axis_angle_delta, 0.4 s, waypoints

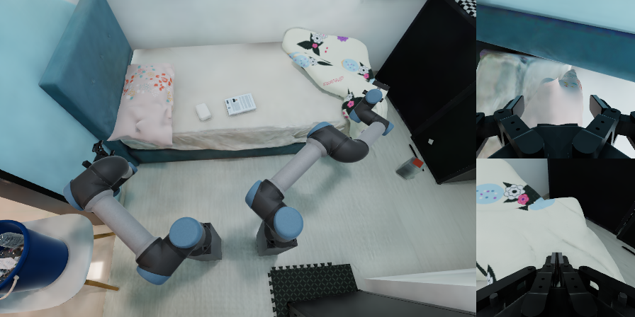R 771 -927 169, 56 -53 -64, -69 -73 0, 1. L 593 757 97, 96 6 -26, 24 27 93, 85. Camera -149 -3 1231, 46 -3 -89, -8 -100 -1

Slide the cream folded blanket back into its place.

right position: 0.3 -0.2 -1.0; rotation: 0.16 -0.77 0.62 0.1; gripper: 0.0
left position: 0.0 0.0 0.0; rotation: -0.25 0.36 0.90 0.1; gripper: 8.5
